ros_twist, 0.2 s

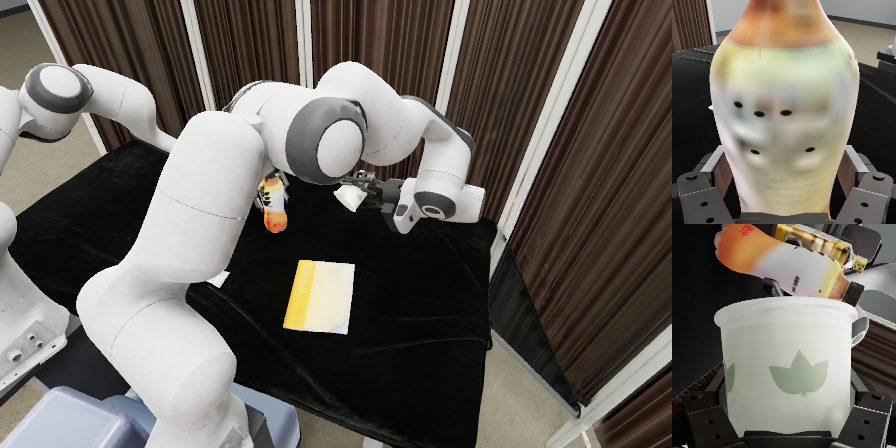R 590 -281 180, 9 97 -23, -36 25 90, 62. L 539 -67 97, -56 -78 -28, -81 59 0, 63. Camera -143 -579 792, 66 31 -68, 42 -91 0

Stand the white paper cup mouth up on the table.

right_twist: {linear: {x: -0.003, y: 0.117, z: 0.016}, angular: {x: 0.40, y: 1.31, z: -0.54}}
right_gripper: {position: 0.062}
left_twist: {linear: {x: 0.000, y: 0.000, z: 0.000}, angular: {x: 0.00, y: 0.00, z: 0.00}}
left_gripper: {position: 0.024}
